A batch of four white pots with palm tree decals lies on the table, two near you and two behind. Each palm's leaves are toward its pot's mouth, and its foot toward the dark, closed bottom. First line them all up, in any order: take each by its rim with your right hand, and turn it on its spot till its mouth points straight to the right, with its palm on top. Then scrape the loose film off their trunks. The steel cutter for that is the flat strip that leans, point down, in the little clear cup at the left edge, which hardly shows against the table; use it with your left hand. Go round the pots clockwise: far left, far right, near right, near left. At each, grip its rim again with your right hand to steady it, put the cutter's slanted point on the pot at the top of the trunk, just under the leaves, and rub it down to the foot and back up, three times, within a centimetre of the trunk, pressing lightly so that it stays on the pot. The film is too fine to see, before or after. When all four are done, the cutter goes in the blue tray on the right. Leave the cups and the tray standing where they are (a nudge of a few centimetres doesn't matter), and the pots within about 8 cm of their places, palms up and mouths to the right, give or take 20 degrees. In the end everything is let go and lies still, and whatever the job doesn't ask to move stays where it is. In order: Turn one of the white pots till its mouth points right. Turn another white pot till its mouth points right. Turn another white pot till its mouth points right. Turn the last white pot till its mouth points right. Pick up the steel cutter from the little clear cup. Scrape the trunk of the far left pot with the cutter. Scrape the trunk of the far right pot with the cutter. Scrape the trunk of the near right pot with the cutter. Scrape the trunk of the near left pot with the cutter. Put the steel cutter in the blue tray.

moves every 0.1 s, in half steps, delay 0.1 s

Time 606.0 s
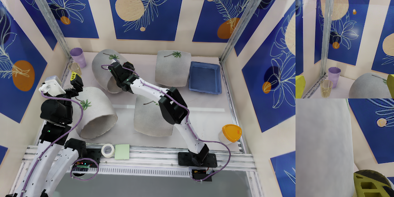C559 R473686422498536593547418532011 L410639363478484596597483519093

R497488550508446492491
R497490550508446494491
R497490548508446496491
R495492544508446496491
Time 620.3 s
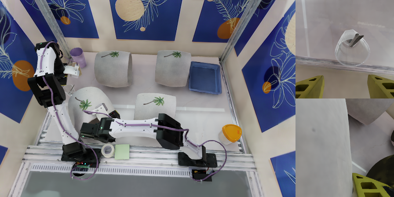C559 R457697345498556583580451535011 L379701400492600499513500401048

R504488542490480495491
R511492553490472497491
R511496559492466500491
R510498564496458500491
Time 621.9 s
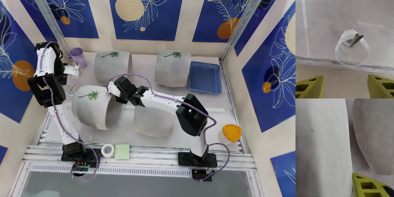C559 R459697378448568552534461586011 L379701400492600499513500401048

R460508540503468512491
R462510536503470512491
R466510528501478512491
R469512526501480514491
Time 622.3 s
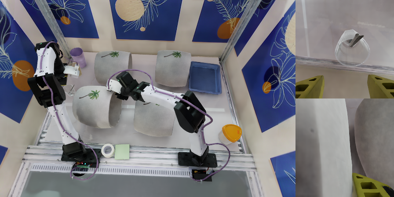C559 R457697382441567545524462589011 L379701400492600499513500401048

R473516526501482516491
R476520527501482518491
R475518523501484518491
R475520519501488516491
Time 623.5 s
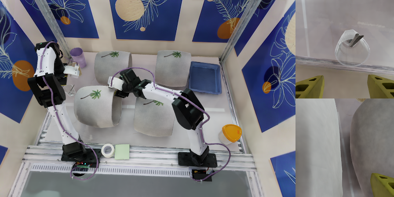C559 R456700387435563542520462590062 L379701400492600499513500401048

R486506493498494506500
R492494494
R496496496
hold
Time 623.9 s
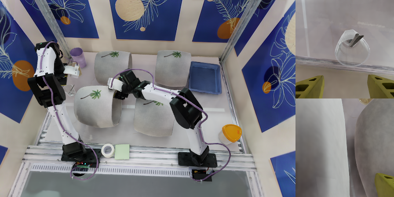C559 R454701386432561539519463591064 L379701400492600499513500401048

hold
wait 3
L504506500
L508512500498498502500
L516526499500496502500
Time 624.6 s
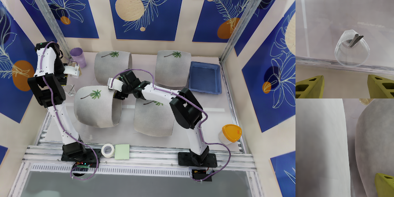C559 R454701386432561539519463591064 L379703399492600497513498401048

L522532503502494504500
L522532503504492504500
L517516511508492508500
L509500514512492507500
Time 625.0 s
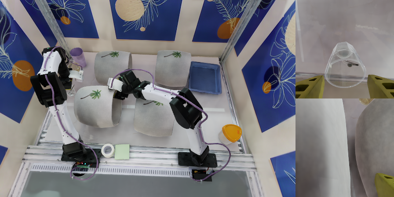C559 R454701386432561539519463591064 L384712398493599492515493401048

L507494514512492507500
L505490512512494507500
L505484510512494507500
L505482510510496507500
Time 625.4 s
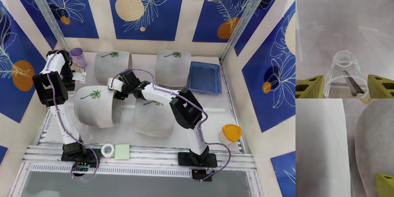C559 R454701386432561539519463591064 L386717398493599492517494402048

L503476510510496507500
L503476510512496507500
L504480506510496505500
L502478504510496505500
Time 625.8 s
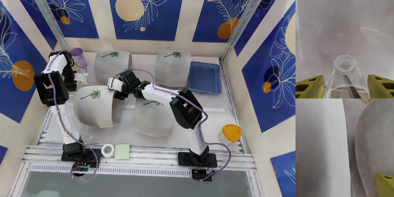C559 R454701386432561539519463591064 L387718398492599492518494402048

L498470508510498505500
L497466510510498505500
L496464508510498505500
L496464508510498505500
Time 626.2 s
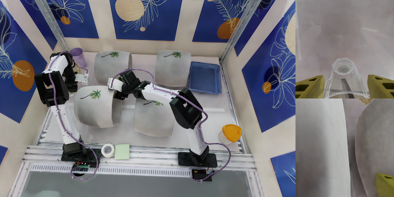C559 R454701386432561539519463591064 L387719398492599492519494402048

L496464508510498505500
L496468508510500505500
L496478506508500504500
L498490504
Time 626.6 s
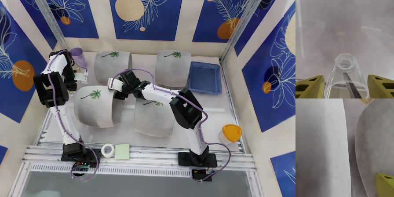C559 R454701386432562539519463591064 L387714399489599497519499402048

hold
L500506500
L500506498
L500506498
L500506498
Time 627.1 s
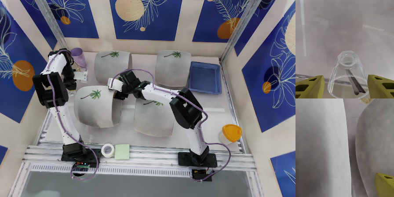C559 R454701386432562539519463591064 L386714399489599498519500402048

L500504498
L500504498
L500504498
L500504498
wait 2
L498506498498500500474
L496510498498500500474
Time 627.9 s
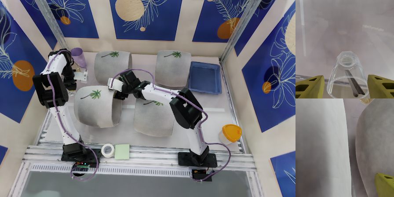C559 R454701386432562539519463591064 L386714399489599498519500402035

L496510498498500500487
L496508498
L496506498
L496506498
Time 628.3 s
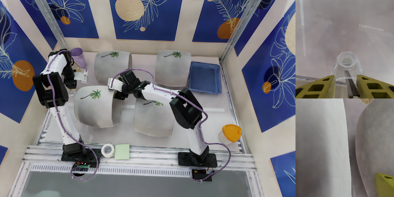C559 R454701386432562539519463591064 L386715399489599497519500402023

L496506498
L496506498
L496506498
L496506498
L498506498
L500506500
L500506500
L500506500
L500506500
L500504500
L500504500
L500504500
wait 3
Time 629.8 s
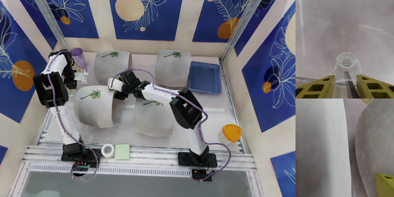C559 R454701386432562539519463591064 L386716399489599497519499402023

hold
L500498500500500500477
L500498500500500500477
L500498500500500500490
L500498500500500500490
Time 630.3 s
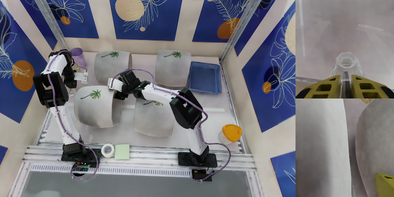C559 R454701386432562539519463591064 L386716399489599497519499402010

L500498500500500500490
R506494498 L502488500502500500490
R512490495 L502476500504500502490
R527480490 L508448498508500504490
R539470488 L510418495514500505490
R536472492 L510412493514500505490
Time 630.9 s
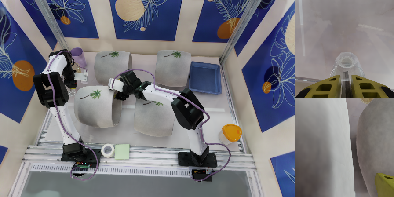C559 R458699384432562539520464591064 L386714399489599497519500402010

R540468496 L514386497523500509490
R540472492 L518374499529500510490
R539480488 L518380501529498510490
R535464508502496498500 L524378505539494508490
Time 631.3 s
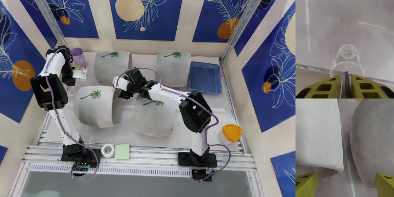C559 R465693384433561542522463590064 L388702399485599507519510402010

R528450526506496500500 L527382508544490503490
R521440547510496499500 L533396510546486497490
R512424561514496501500 L539414514543482489490
R502422562516494503500 L539434518537482484490
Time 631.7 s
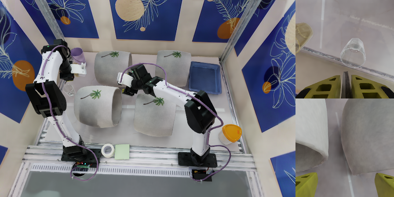C559 R470683392434559547524458587064 L391689399483596522524525406010

R504440564516494501500 L549440523539480476490
R508466566514494497500 L562436524540478468490
R503500550508494494500 L555440521536484472490
R507518546508492492500 L559432523540482470490
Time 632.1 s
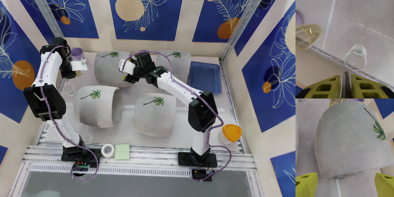C559 R472672400434552553527450582064 L395685400488595529535532412010

R508526540510490491500 L564430524542480466490
R512526541516490493500 L572422526544478461490
R517524545520490495500 L576414530548476457490
R515526545522490497500 L576410530549476455490
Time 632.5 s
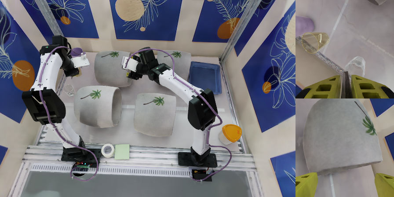C559 R477673405435552556524444579064 L402680403496591540549537421010

R512526541524490497500 L576410530547476455490
R509518546526490498500 L574408532547476453490
R505510550528490500500 L574406534547476453490
R503504554530490502500 L572406534547476451490
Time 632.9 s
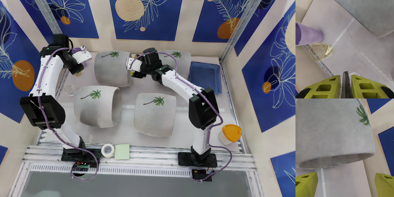C559 R482674411436547561522435573064 L411672406505584554567538436010

R503508558530490500500 L572404534549478449490
R499520558528490498500 L572400534549478449490
R495530558526492498500 L572398534549478449490
R493534556526492498500 L572394536549480447490
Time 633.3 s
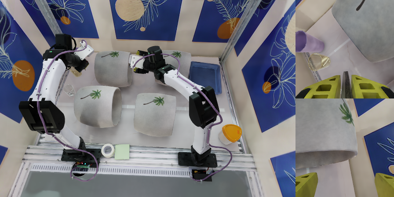C559 R484673418436539566521426564064 L420666409511574566581532451010

R491536557528492498500 L570394536551480447490
R491534557528492498500 L566392536551480447490
R493534556528492498500 L566390536551480447490
R491534557528492498500 L564384536553478447490
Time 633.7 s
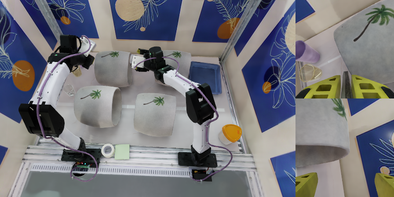C559 R485676425436532569519419555064 L429661413517563576591519464010

R491532555528492498500 L558386535551478449490
R488526543524492499500 L542394526546482459490
R480518539520492499500 L529404524540484470490
R474512538518492501500 L521416523535488476490
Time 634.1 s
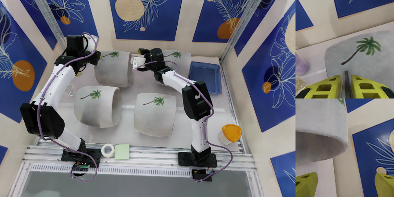C559 R485679429436529571517415550064 L435657417520553582596508472010

R470510540516492503500 L521424521531490480490
R470510538514494503500 L519434519527492482490
R472510532514494501500 L519442519525494485490
R472508530512494501500 L517448521523496487490
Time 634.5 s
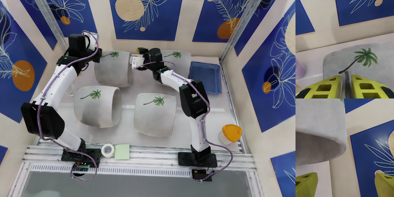C559 R483680433435526572517413546064 L437654419519548585597503476010

R474510530512494501500 L519452523523496487490
R474512530512494501500 L519456523521496487490
R478516527510494501500 L519456521521496489490
R479516521508496502500 L515454517522498491490
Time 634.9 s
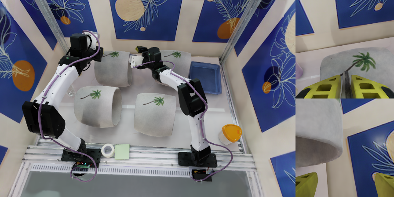C559 R482680436435524572517412545064 L438655420519547586598501478010

R481512517508496502500 L511452515522498493490
R483510515508496502500 L509452514522498493490
R483510515508496502500 L509454512520500493490
R483510515508496502500 L511454511520500493490
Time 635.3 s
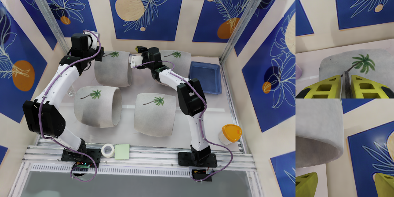C559 R482681436435524572517412544064 L438654421519547586598500479010

R483510515508496502500 L511456511520500493490
R487512511506496502500 L511458509518500495490
R490508505 L506464508516500495490
R492500500 L502472504512500497490
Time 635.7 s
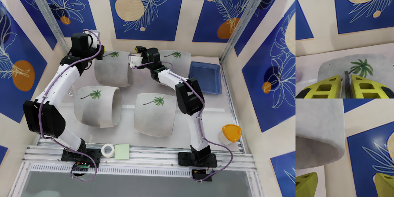C559 R480683438435522572517411542064 L440651422520541589598499479010

R494492498 L498480502508500498490
R496492498 L498488498
L498492496
R498504498 L498496496
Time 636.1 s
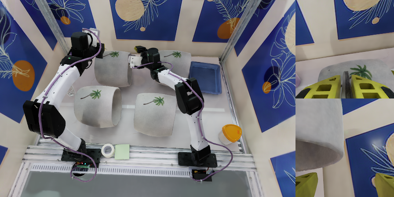C559 R480681438434520572517410541064 L440650423520539590598499479010

R498504498 L498496494
R500504498 L498496494
L498494496
L498492496
R502504500 L498494496
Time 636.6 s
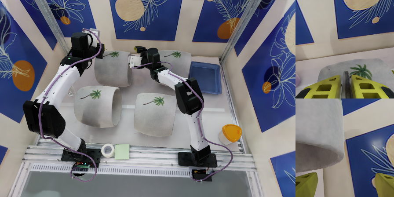C559 R479681438433520572517410541064 L440650422520539590598499479010

L498496498
hold
hold
hold
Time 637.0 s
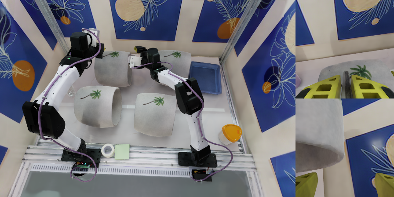C559 R479681438433520572517410541064 L440649422520538590598499479010

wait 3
R494504502 L508502506
R488506507 L515502509498502502490
R477508513 L523508517494504502490
R471510518498498498500 L529514520492506502490
R475512513 L529516522492506502490
R481516511494500496500 L523526517492504502490
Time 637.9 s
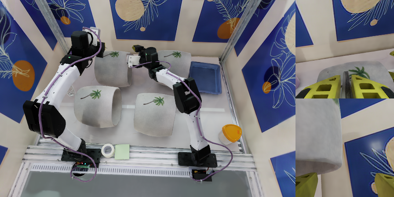C559 R475681440432518571517410540064 L442648423521539590597499477010

R484518509494500496500 L517528513490502503490
R483518511496502496500 L515526511492502502490
R482520509496502496500 L515526511492502502490
R488518507496502496500 L513524511492502502490
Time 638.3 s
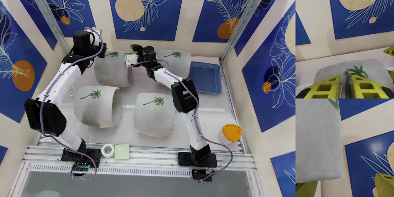C559 R472682441431519570517410540064 L443650423522540589597499477010

R490516509494502496500 L513522511492502502490
R491514511496504496500 L513522511494502502490
R493512512496504496500 L513520511494502502490
R494516508496504496500 L513518511
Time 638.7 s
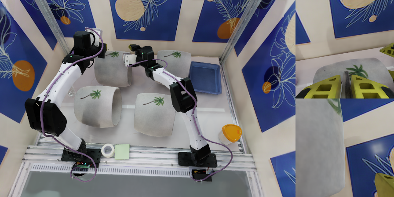C559 R471682442431519570516410540064 L443651423522541588597499477010

R498518504494504496500 L511514509
R502516504496504496500 L504504506
R502514504496504496500
R502514504496504498500 L498494500
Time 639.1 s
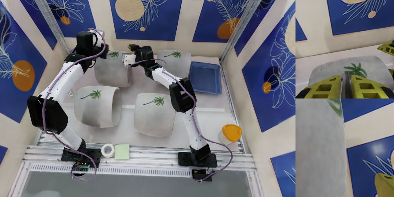C559 R470683442431520570516410541064 L444653425522544587597499476010

R502512504
R502510504
R502504504
hold
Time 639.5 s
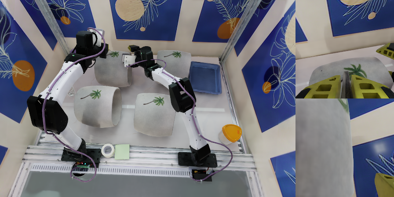C559 R470685443432522570515411542064 L444653425522543587597499476010

R502496502
hold
hold
hold
R500498500500500500460
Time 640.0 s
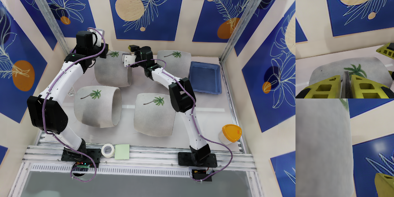C559 R470684443432521570516411542064 L444653425522543587597499476010

R500498500500500500460
R500498500500500500460
R500498500500500500475
R500498500500500500487
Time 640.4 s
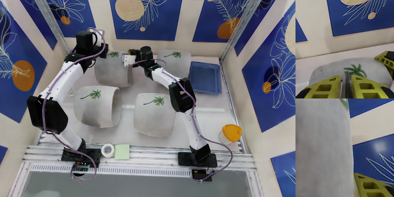C559 R470685443432522570515411543011 L444653425522543587597499476010

R500496500502500500490
R500496500502500500490
R500496500502500500490
R500500500
R500502500
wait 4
L500508500
L500514500498500500490
L500514500
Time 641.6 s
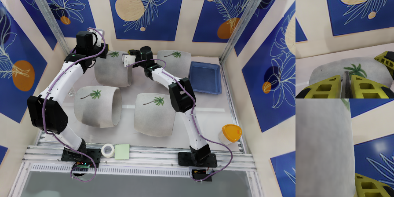C559 R470685443432522570515411543011 L444654424522544587597499476010

L502510502498500500490
L502512502
L502512502498500500490
L502518502
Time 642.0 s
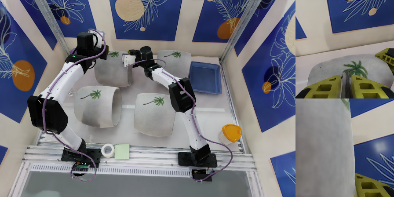C559 R470685443432522570515411543011 L444656424522546586597499476010

L502518504496500500490
L502516504
L502514504
L502518506496500500490
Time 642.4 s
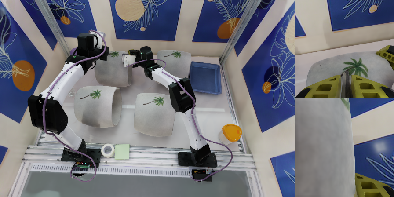C559 R470685443432522570515411543011 L444657424522547586597499476010

L504522506
L504524506494500500490
L504528508494500500490
L504530508494500502490
L504530506494500502490
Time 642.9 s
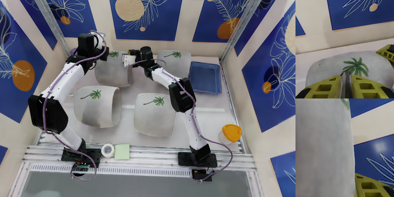C559 R470685443432522570516411542011 L444658424522547585597499476010

L502534506492500502490
L504538506492500502490
L500500500500500500490
hold
hold
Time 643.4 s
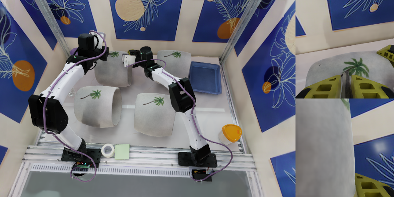C559 R470685443432521570516411542011 L444658425521547586597499476010

hold
L502506502
L504510504
L504514504496500500490
L506518506
L508522506
L508526508494502500490
L508530508492502502490
L508534508492502502490
L508536508490502503490
L508540508490502503490
L508544506488502503490
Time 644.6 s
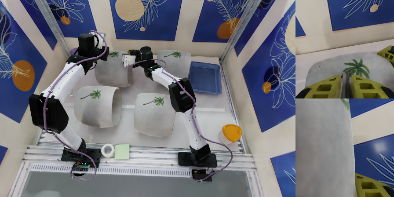C559 R470685443432521570516411542011 L444658425521546586597499476010

L500500500500500500490
L500500500
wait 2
L502512496496500500490
L502520492492500502490
L501530488488500503490
L501538484486502503490
L483526479488496503490
L462512474490492505490
L458514468490490505490
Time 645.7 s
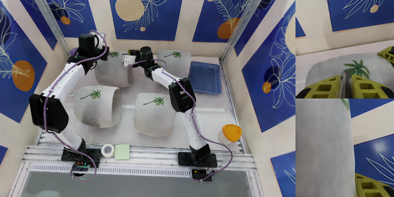C559 R470685443432521570516411542011 L444658425521546586597500477010

L458516466490490503490
L454518465490490503490
L450520467490490503490
L444520469490488503491
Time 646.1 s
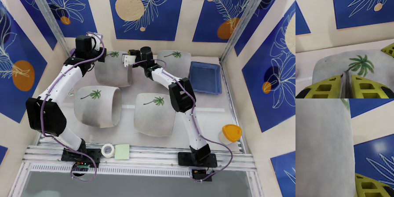C559 R470685443432521570516411542011 L439658422518546587598500480010

L440522471490486503491
L445522477490488503490
L451520481492488502490
L495508486494502498490
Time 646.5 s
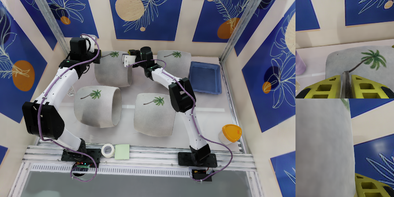C559 R470685443432521570516411542011 L432659420513547587599500486010

L535494488498514496490
L545490489500516496490
L550488501500516496490
L559484511500516496490
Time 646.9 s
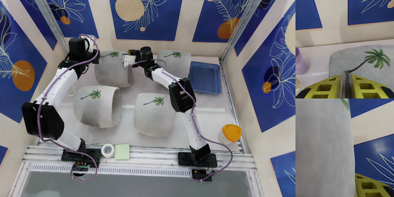C559 R470685443432521570516411542011 L433659420513547587599500485010

L563486520500518496490
L562488526500516496490
L558492525500514496490
L559494523498516496490
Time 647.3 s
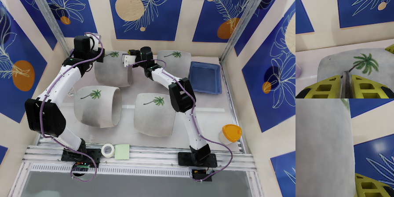C559 R470685443432521570516411542011 L441658423518547587598500479010

L553496517498514496490
L545498513498512496490
L506504496496504498490
L471510484492494500491
